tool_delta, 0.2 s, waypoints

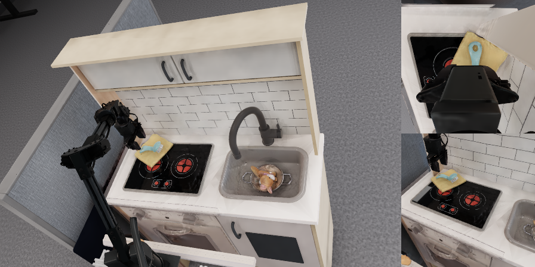R -477 766 735, -1 100 0, 26 1 97, 38. Camera 853, -25 71 66, 95 33 0

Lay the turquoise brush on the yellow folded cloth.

R499497495500499500499
